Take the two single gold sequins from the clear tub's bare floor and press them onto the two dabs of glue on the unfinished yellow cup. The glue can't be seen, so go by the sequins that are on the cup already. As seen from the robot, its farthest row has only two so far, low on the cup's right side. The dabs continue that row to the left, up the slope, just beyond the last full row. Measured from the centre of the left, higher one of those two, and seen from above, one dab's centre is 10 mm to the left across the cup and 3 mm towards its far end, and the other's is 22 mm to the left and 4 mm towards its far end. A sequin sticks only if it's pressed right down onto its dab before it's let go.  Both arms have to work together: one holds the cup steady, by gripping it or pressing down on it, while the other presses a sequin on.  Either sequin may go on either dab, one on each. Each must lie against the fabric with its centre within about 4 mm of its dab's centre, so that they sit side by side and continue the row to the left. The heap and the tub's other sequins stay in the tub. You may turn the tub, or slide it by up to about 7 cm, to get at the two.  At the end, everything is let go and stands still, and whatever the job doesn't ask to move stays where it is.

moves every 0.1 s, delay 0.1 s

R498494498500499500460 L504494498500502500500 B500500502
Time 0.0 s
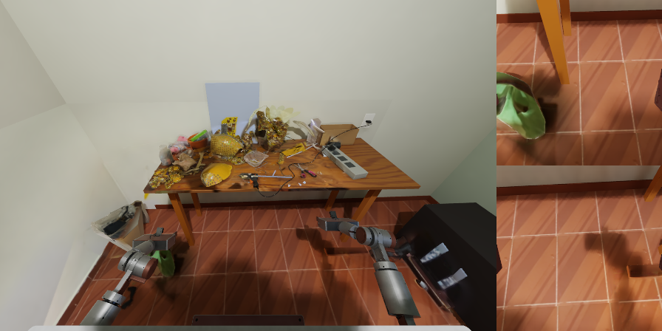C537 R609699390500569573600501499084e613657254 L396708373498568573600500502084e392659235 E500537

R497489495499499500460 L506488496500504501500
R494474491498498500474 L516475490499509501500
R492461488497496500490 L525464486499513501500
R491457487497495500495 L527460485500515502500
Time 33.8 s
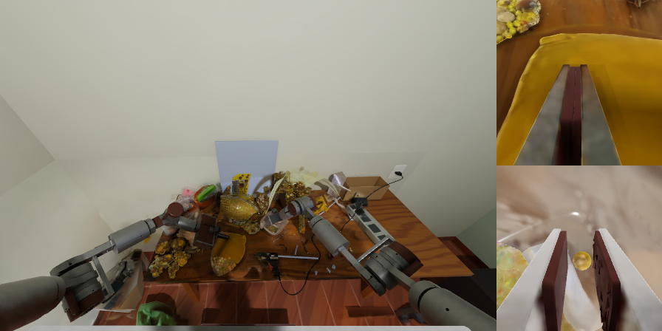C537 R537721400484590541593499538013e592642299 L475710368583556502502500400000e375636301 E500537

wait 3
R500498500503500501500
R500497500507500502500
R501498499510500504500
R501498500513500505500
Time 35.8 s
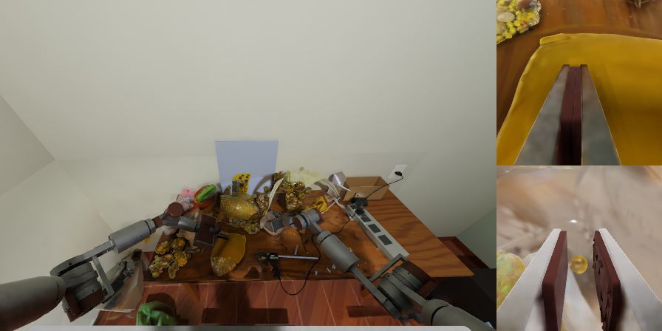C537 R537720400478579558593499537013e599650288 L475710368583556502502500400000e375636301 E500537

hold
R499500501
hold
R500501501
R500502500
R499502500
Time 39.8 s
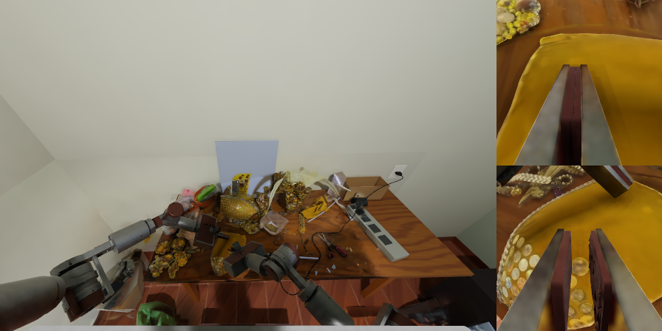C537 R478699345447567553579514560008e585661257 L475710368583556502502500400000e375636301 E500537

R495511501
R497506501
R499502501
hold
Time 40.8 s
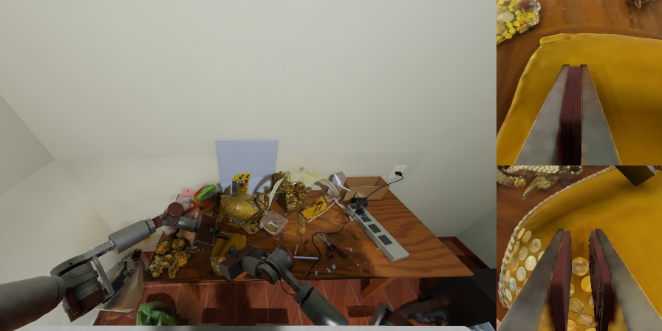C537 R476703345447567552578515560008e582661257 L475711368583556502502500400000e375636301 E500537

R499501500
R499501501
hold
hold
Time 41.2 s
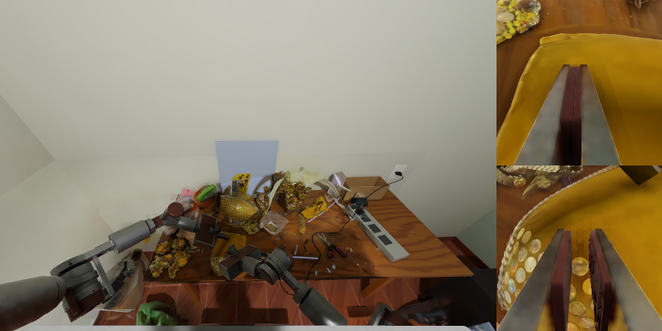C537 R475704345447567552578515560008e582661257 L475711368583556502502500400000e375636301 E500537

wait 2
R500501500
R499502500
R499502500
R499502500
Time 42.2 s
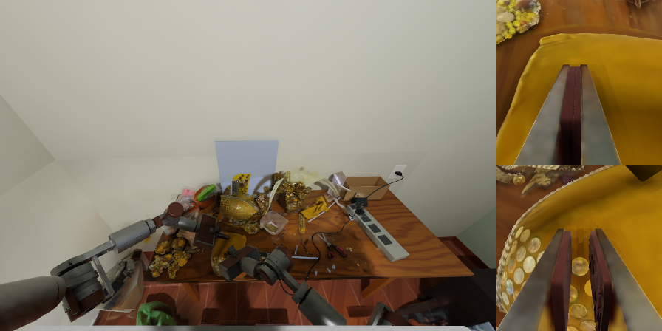C537 R474705345447567552578515560008e582661258 L475711368583556502502500400000e375636301 E500537

Re504499506
R500501500e505499507
R500501501
R499501500
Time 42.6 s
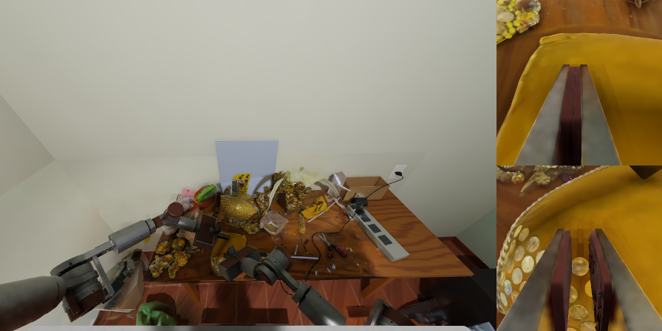C537 R474706345447567552578515560008e582660259 L475711368583556502502500400000e375636301 E500537

R500500500
R500500500
hold
R501499500
R501499499
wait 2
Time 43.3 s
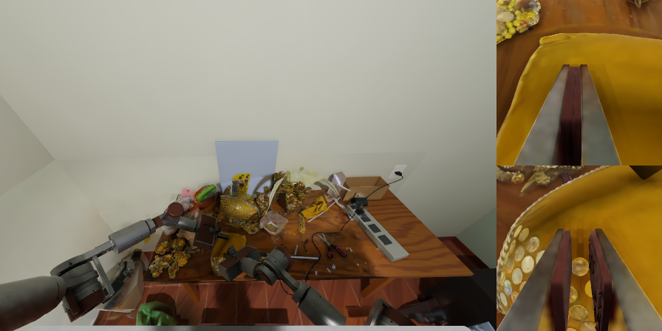C537 R474706345447567552578515560008e582660259 L475711368583556502502500400000e375636301 E500537

hold
hold
R500501500
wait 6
R500500500500500500504
hold
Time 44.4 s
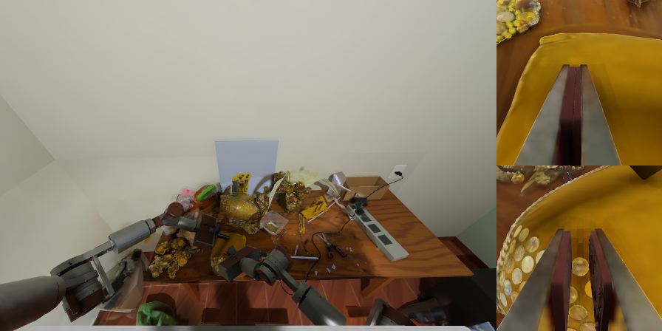C537 R474706345447567553578515560009e582660259 L475711368583556502502500400000e375636301 E500537

hold
hold
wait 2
R501496500 L498496500
R502493499 L497492500
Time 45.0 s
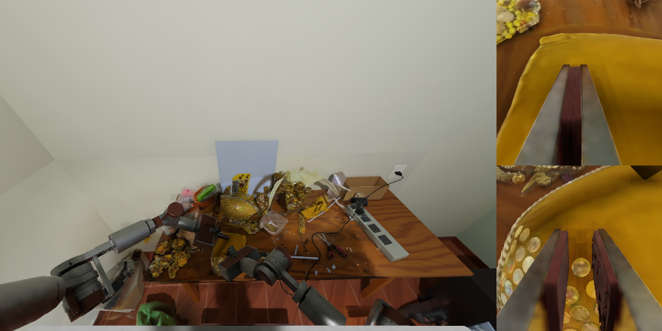C537 R474706345447567552578515561011e583660259 L475710368583556502502500400000e374636301 E500537

R506485496500500500533 L493481499
R509478494500500500533 L490471500
R512477492500500500515 L489473500
R513479489 L491477500
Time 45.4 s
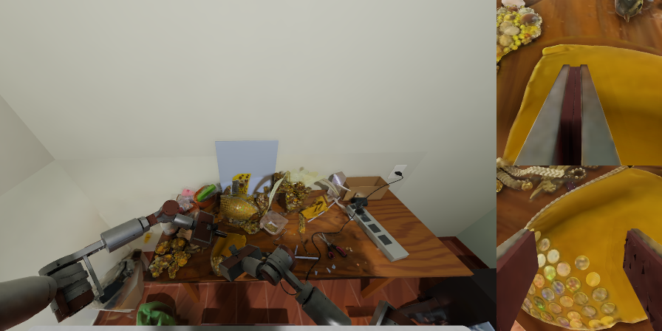C537 R476700343447567552578515561044e584661258 L473704367583556501502500400000e369634301 E500537

R511487491 L494485501
R507492495 L496491501
R503496498 L498496500
L499498500
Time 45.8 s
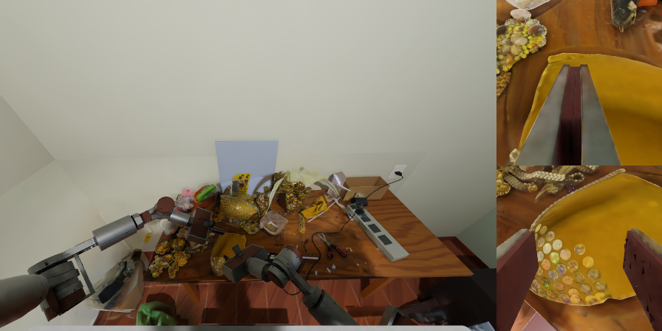C537 R480694340447567552578514561044e587662256 L470697367582557501502500400000e364631301 E500537

hold
hold
hold
hold
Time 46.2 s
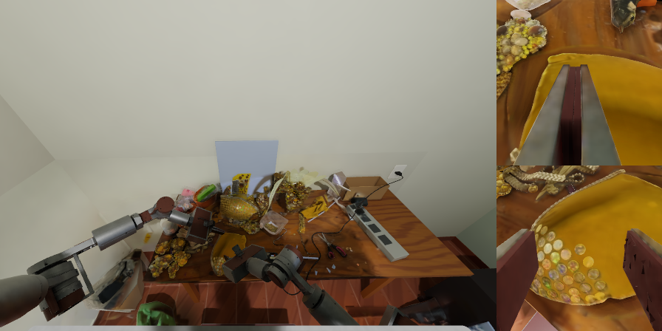C537 R480694340447567552578514561044e588662256 L470697367582557501502500400000e364631300 E500537

hold
hold
hold
hold
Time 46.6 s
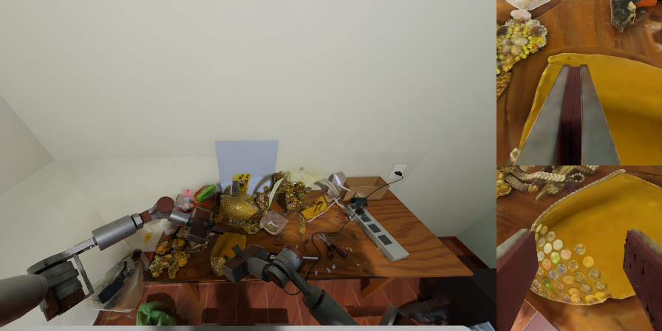C537 R480694340447567552578514561044e588662256 L470697367582557501502500400000e364631300 E500537

hold
hold
hold
hold
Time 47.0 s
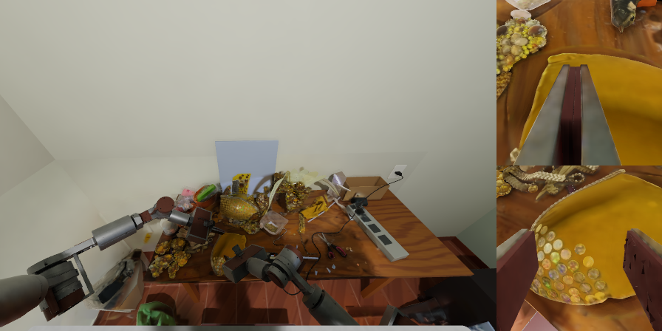C537 R480694340447567552578514561044e588662256 L470697367582557501502500400000e364631300 E500537

hold
hold
hold
hold
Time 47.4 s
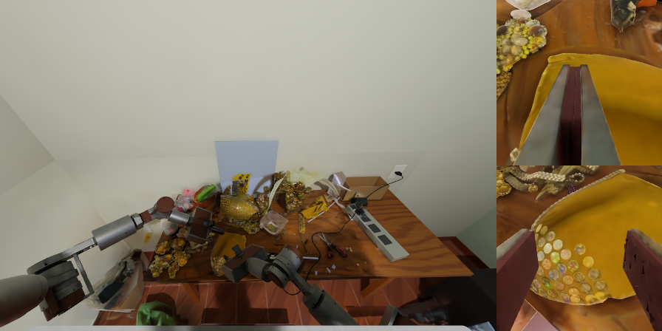C537 R480694340447567552578514561044e588662256 L470697367582557501502500400000e364631300 E500537

done
